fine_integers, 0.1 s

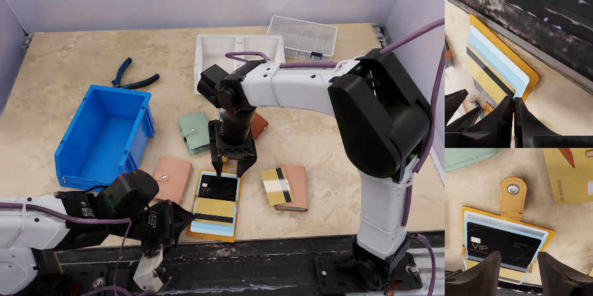R 230 -44 40, -4 14 -99, 6 -99 -14, 39. L 120 49 30, 1 -69 -73, -9 72 -68, 0. Camera -119 -15 702, 53 -2 -85, -4 -100 0
22971,-4354,3963,-30019,-987,466,3882,11971,4902,3019,1364,-28900,11486,0

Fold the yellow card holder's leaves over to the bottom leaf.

26908,-3083,4943,-29720,2485,-2711,3820,12372,3425,4861,520,-28860,12658,0
